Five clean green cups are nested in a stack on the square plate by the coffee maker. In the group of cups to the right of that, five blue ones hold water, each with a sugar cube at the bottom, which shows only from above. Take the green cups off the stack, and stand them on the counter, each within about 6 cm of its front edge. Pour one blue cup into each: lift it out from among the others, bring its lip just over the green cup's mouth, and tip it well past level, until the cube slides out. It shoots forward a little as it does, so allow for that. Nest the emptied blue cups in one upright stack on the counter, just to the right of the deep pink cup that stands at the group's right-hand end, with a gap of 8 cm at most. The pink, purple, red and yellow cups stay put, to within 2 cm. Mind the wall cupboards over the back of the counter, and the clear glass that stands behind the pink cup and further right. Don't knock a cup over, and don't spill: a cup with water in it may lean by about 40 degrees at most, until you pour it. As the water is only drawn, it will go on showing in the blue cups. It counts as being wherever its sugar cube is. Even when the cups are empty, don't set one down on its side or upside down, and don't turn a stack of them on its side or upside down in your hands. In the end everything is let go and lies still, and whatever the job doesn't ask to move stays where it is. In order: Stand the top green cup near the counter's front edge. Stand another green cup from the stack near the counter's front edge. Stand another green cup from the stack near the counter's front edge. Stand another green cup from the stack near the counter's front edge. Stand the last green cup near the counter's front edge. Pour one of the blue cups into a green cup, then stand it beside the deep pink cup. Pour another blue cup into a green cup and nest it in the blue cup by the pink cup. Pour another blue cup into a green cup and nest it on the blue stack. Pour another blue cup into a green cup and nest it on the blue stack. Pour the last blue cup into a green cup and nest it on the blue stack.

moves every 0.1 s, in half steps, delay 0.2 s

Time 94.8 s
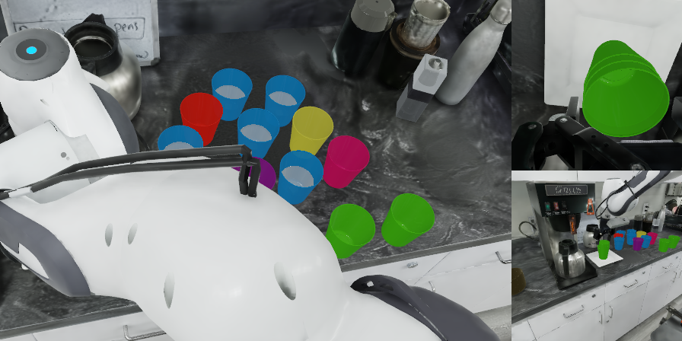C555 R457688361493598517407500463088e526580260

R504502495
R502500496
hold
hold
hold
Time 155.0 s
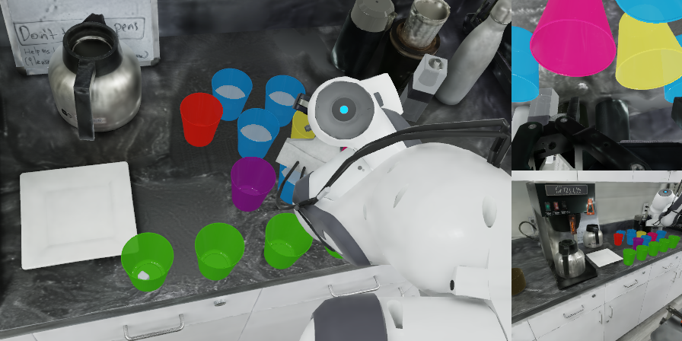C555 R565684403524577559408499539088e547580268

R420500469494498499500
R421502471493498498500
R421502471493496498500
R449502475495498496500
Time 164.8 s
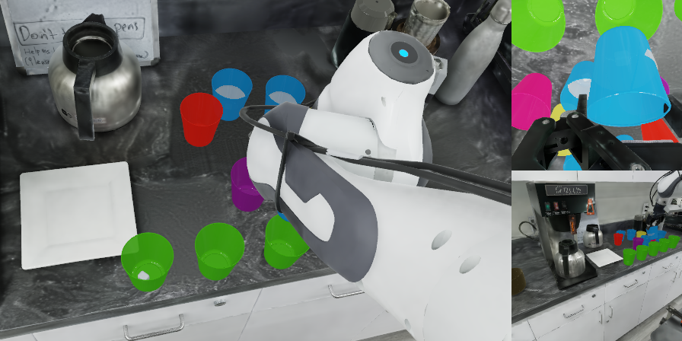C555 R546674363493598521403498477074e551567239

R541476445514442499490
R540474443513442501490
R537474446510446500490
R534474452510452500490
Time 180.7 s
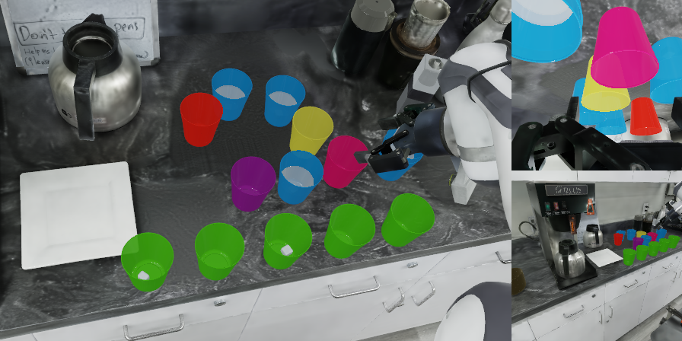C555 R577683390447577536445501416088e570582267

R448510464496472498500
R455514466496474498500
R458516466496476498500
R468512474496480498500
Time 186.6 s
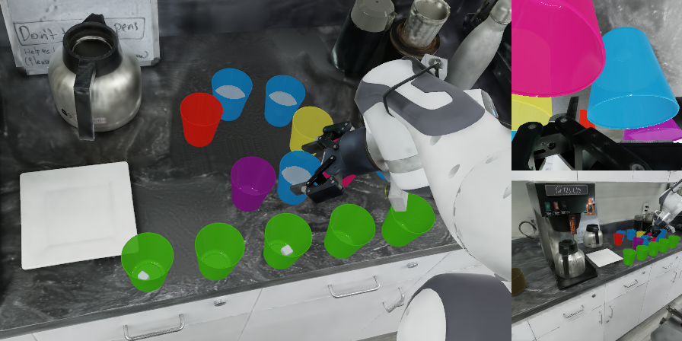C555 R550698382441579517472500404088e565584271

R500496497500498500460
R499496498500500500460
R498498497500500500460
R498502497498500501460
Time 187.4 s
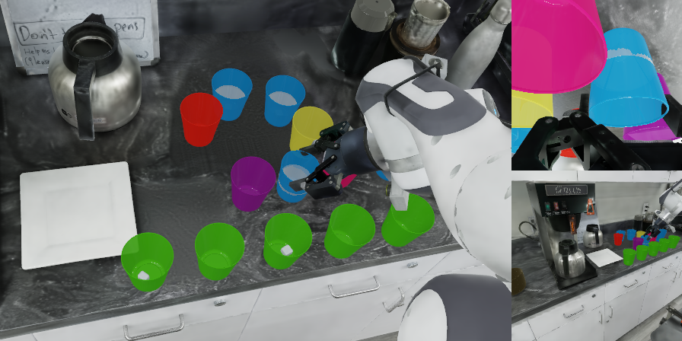C555 R550698382441579517473501404071e565584271

R498502497
R498502497
R498502497
R498502497
R498502497
R499502496
R499480498
R498458501
R502430503
R508404507
R516386505
R527380503
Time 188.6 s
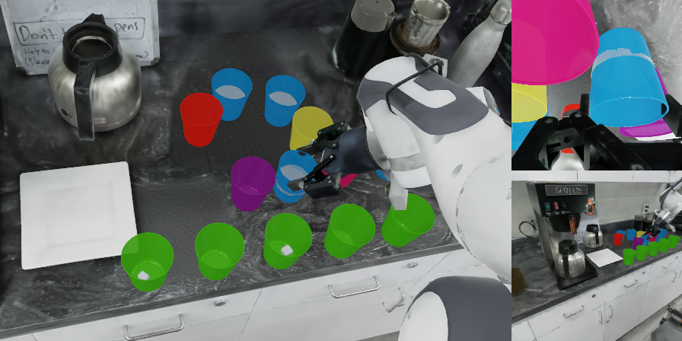C555 R549695381439578516474499404071e565583270

R543386498
R555396494501502494490
R571416488498504494490
R583432484498506494490
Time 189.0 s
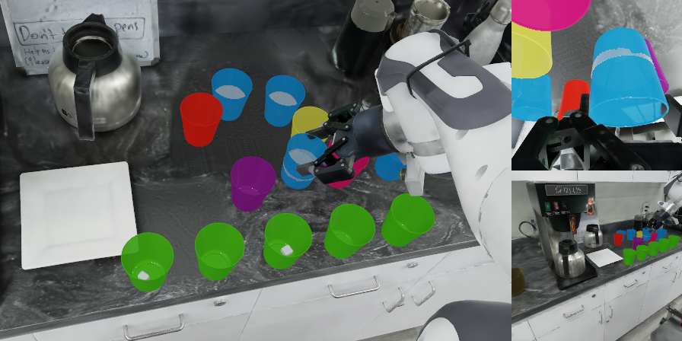C555 R550680380438577517474500404070e564578264

R592452480498506494490
R598466478499508496490
R598478475499506496490
R599484472501504494490
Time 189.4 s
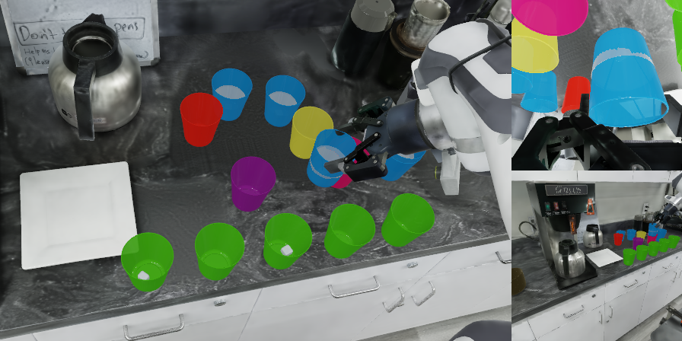C555 R561673376439577518471500404070e565576259

R597486470501502494490
R596484469502502493490
R596484469502502493490
R596482469502502493490
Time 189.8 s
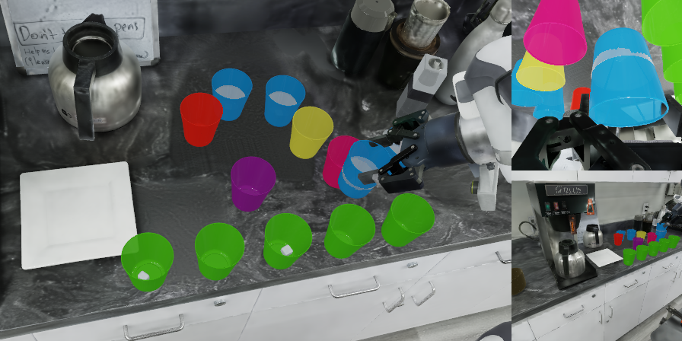C555 R574672371440577519468498405070e568575257

R598484468497502482490
R598486468494502472490
R597484470491502464490
R597480473490504463490
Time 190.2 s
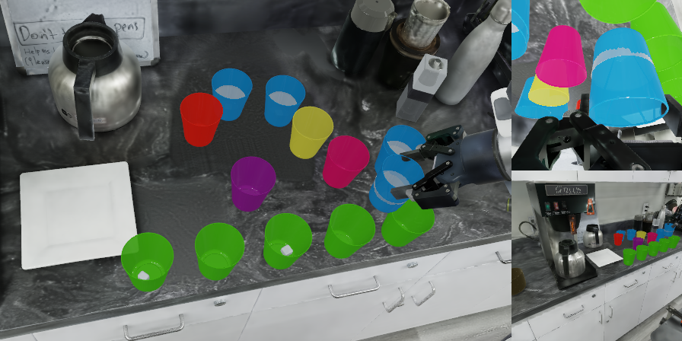C555 R587673366442579520465498406070e570575256

R573480488493506470490
R571480492495506469490
R569484496495506469490
R569486496493508470490
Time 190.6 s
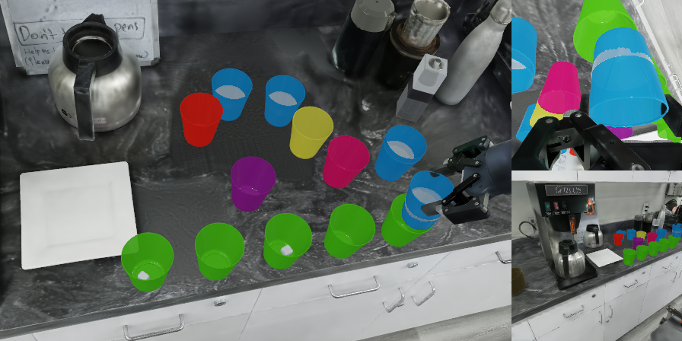C555 R598673360452587515466498406070e570574254

R554484502497508475490
R549482506496506478490
R545482507497506480490
R545482507497506480490
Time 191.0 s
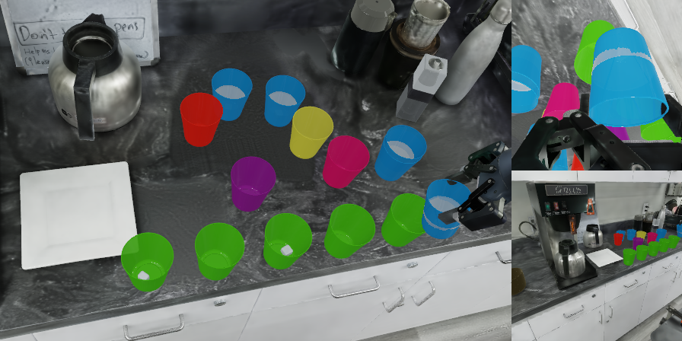C555 R605674357461591512465498406070e570574253

R544480510500506480490
R543480511500506480490
R540480510500506480490
R540480510499506481490
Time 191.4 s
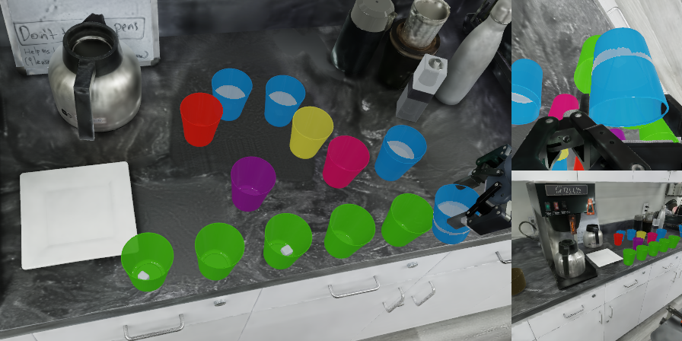C555 R609674355465593511464497407070e570573252

R537480510500506483490
R532478513501504484490
R527478517502504486490
R523478518503504488490
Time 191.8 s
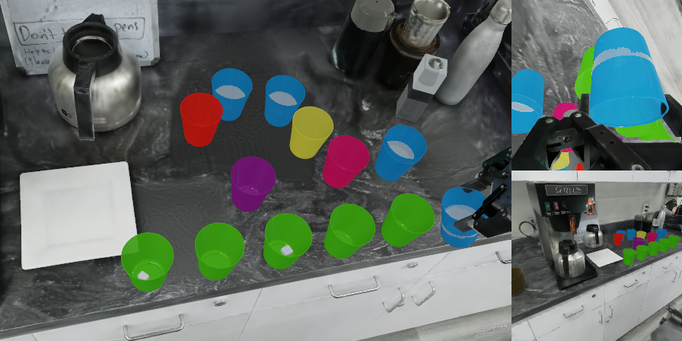C555 R611674354469594509464497407070e570573252

R521478519503504488490
R521478519503504488490
R521478519503504488490
R516480515503504490490
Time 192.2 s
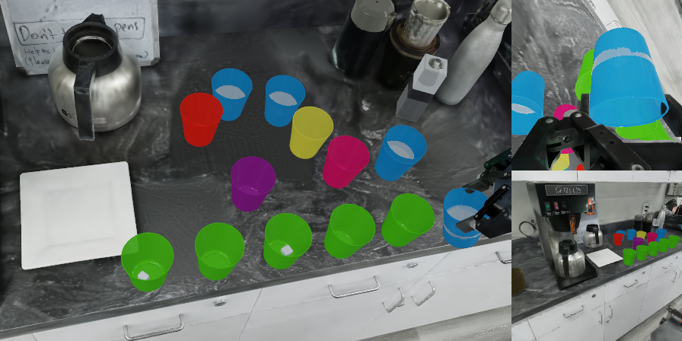C555 R612674354470595509463498407070e570573252

R511486512501502494490
R508492507
R505500504
R504504502
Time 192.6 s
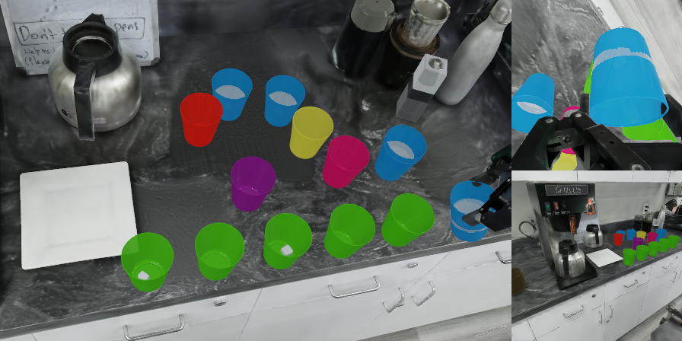C555 R614671356474596511462501407070e569573251

R501506502
R501506502
R500506503
R500506503
R500504503
hold
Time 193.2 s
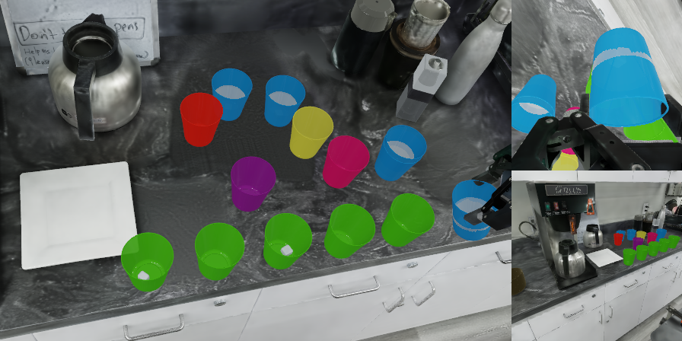C555 R614671356475596511462501408070e569573252

hold
hold
hold
R496498498
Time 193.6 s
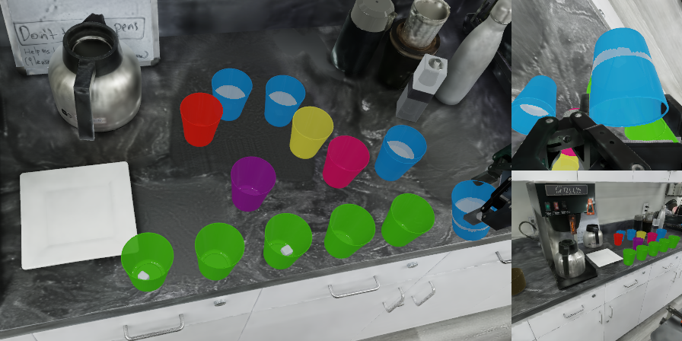C555 R615672356475596511462500408070e569573252

R498498497
R498498497
hold
hold
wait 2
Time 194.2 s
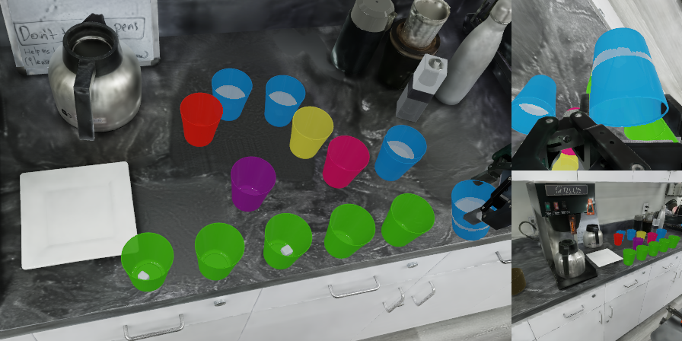C555 R615671356474596511462500408070e569573252

R502520499495500486490
R502540499489500471490
R501558502485502459490
R496572505484502452490
R494564505483502450490
R495552504483502450490
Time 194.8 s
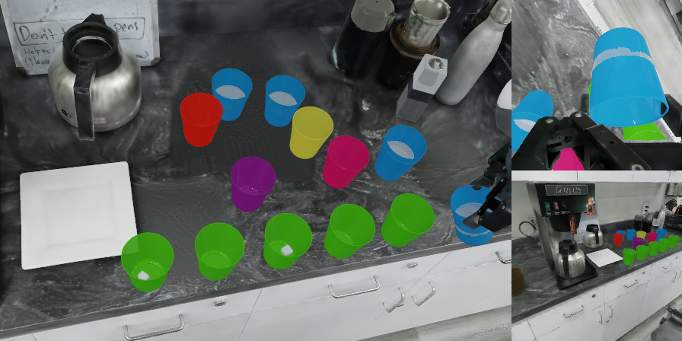C555 R616675356487599504463498407070e568573254

R497530502485502449490
R498516504486502451490
R498508504486500451490
R495506504486500451490
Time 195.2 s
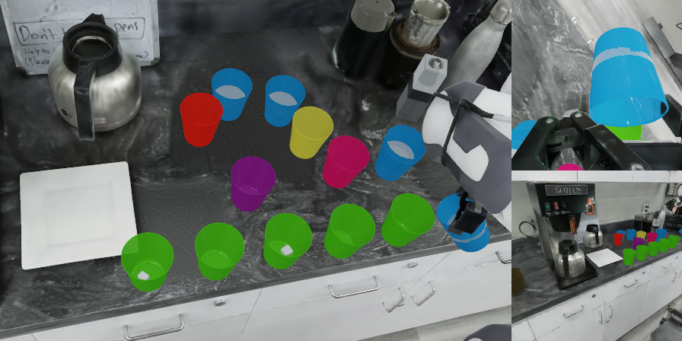C555 R614682356512599492462497407070e564574257

R493504500484500452490
R491502502483502450490
R492500503482502451490
R493496508482502451490
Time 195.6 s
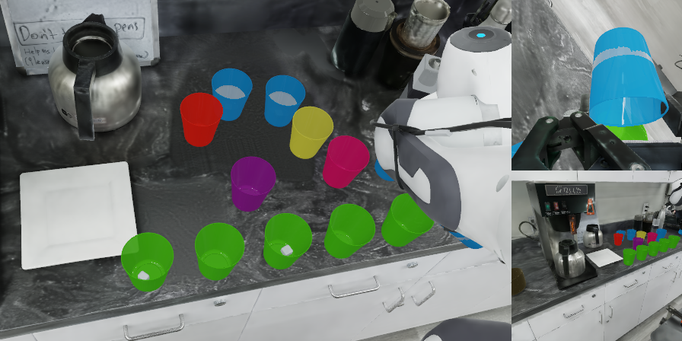C555 R614682357537592484463499407070e560576260

R493496510480502450490
R492496513480500450490
R491498514480500450490
R489498516480500450490
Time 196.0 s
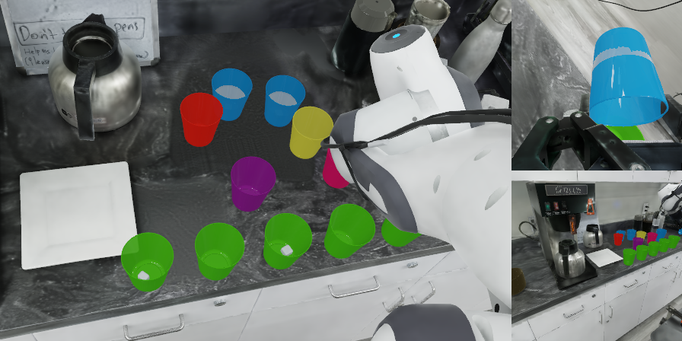C555 R612681356557578476462499408070e556578265

R490498517481500447490
R490500517481500447490
R490502517481500447490
R487504517479500448490
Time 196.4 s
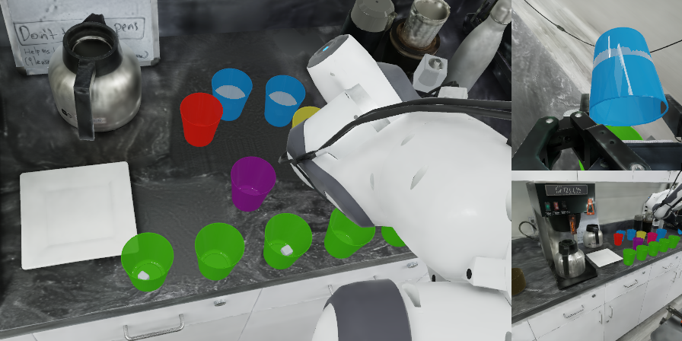C555 R610679357575559468462499408070e550584273

R487500517478500447490
R487496517478500447490
R492496516486498461490
R496500515492498476490
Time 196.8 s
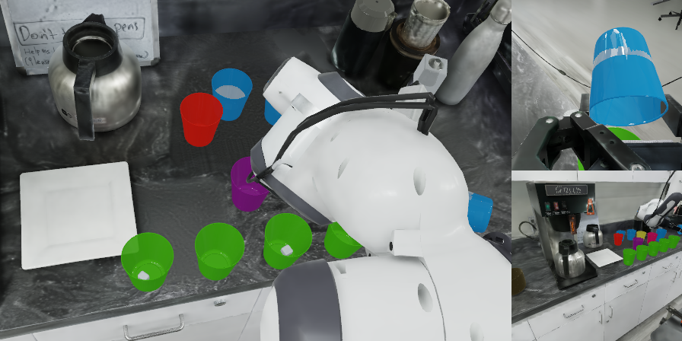C555 R608678358586534463461499408070e544592281

R501500512496500488490
R505496506
R505496504
hold
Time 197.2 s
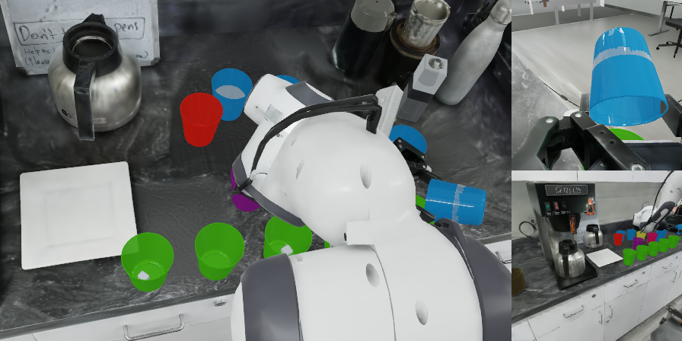C555 R606678359590521462461500408070e540599285

R500504500
R499506498
R497504500
hold
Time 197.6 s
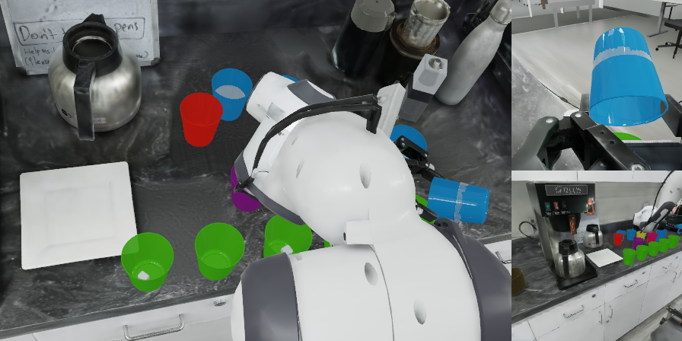C555 R607678360590521462461501408070e540599286

hold
hold
hold
hold
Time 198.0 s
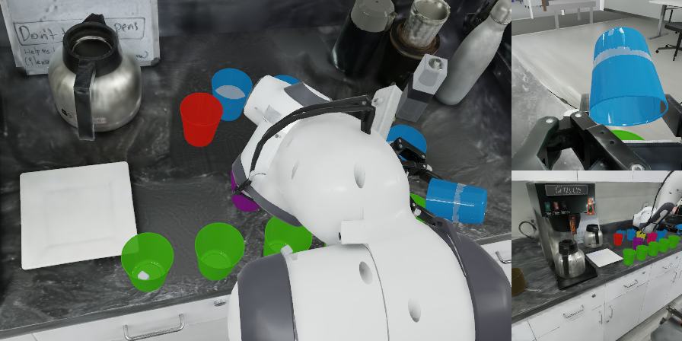C555 R607678360590520462461500408070e539600286

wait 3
R502494499506498518490
R502490499512498533490
R502486499520500547490
R500484493524500557490
R498484487526500563490
R493486480526500563490
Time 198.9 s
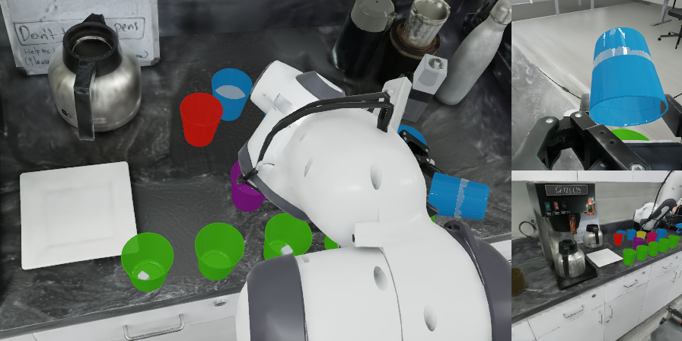C555 R607676362588530463462500408070e541596283

R489488481527498564490
R484490482526498563490
R481486491526498563490
R479480498528498561490
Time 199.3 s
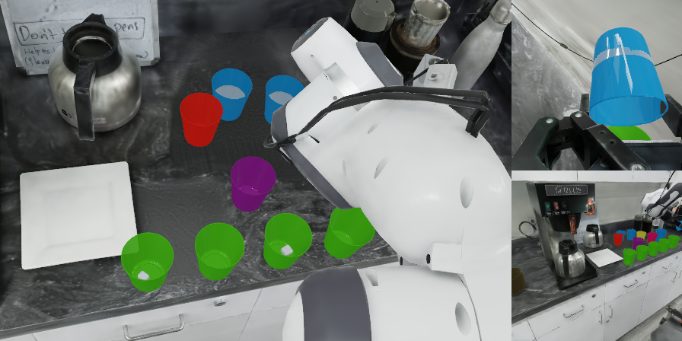C555 R609673362576557468461500408070e548586275

R478480511528504559490
R479480518530508557490
R479484528529514556490
R480486540529516553490
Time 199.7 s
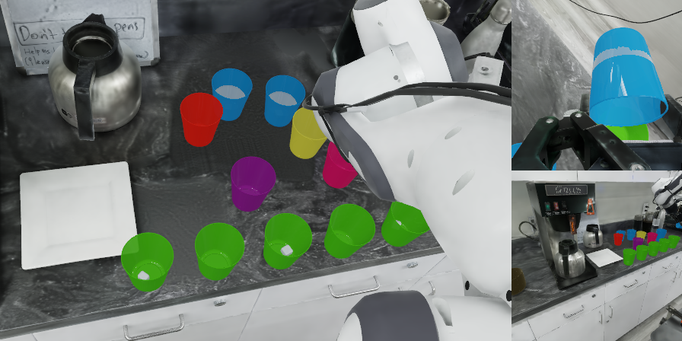C555 R608669363556579474460499408070e554580268

R481486549531520552490
R483488555532520551490
R484490559534522550490
R486492562536522548490
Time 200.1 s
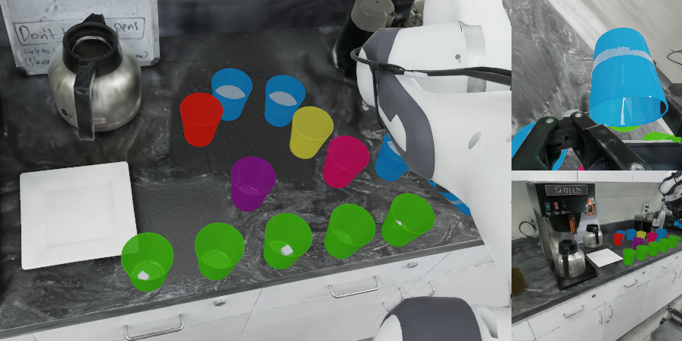C555 R606667366532593480452498412070e558578265

R487494567537522547490
R489494570538522544490
R492494570538524544490
R492492570539524543490
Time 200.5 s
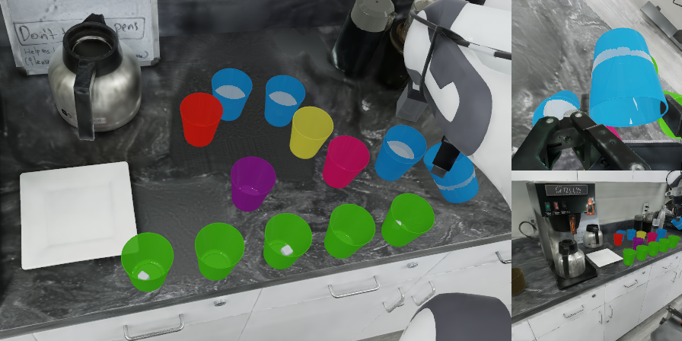C555 R604666372508599493444499417070e562578264

R492490570539524543490
R494490569541524542490
R495488568542524541490
R496490565544526540490
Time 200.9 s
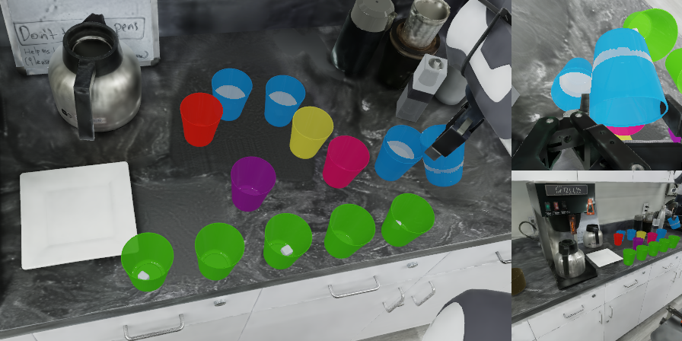C555 R603665380487599509435499424070e566579264

R498492561543526538490
R497494557543528538490
R499500556542526534490
R500504557540526530490
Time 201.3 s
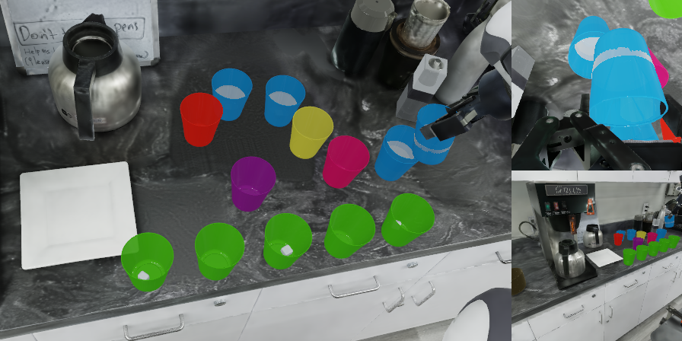C555 R602663389470590530428499431070e570580264

R503524545528520521490
R505542531517514513490
R507556517509510506490
R508564511507510502490
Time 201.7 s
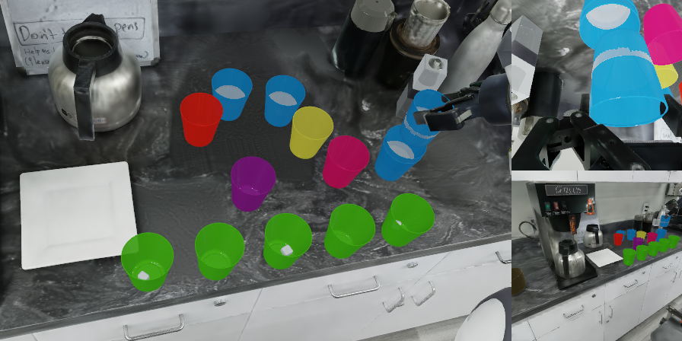C555 R601665397461579547423500437070e572581265

R508568507507510502490
R510566503505510504490
R511560502505508504490
R513540501504508502490
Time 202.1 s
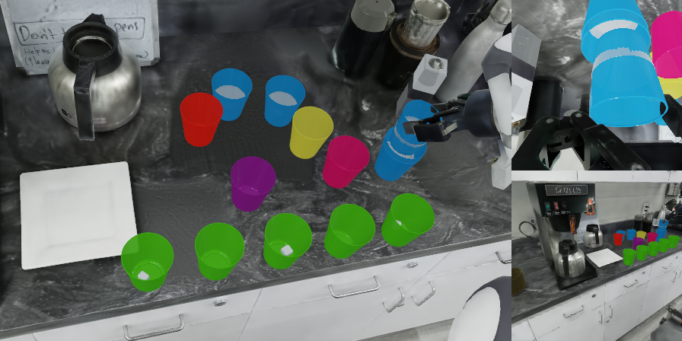C555 R600675399461578548422500437070e574584268

R514530502506508501490
R511524502506508501490
R508522501504510502490
R508522501504510502490
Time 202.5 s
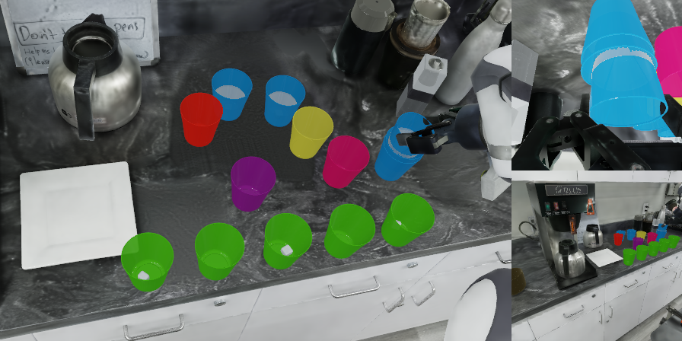C555 R601682398461578548422500437070e575586270

R508522501504510502490
R507522500505508504490
R509520498505508504490
R509520498504508502490
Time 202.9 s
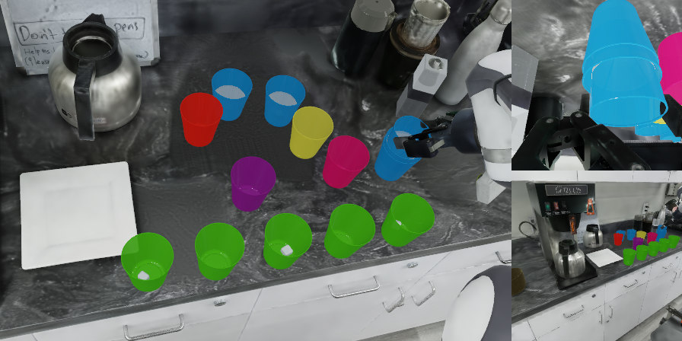C555 R601686399461578548422500437070e575587271

R509514498504508502490
R507508500504508502490
R506504498504510502490
R506500498504510502490
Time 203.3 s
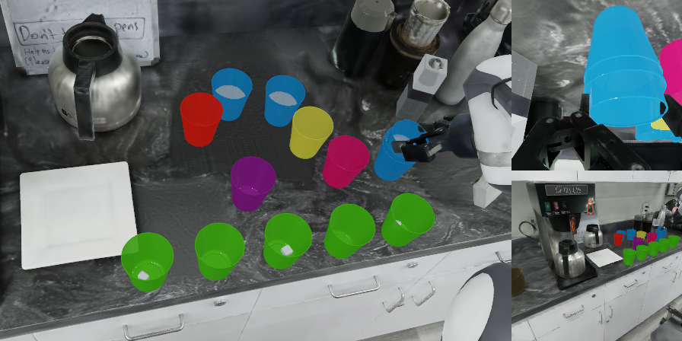C555 R601688399461578548422500437070e576588272

R506500498504510502490
R505498496502506503490
R505496496
R505496496
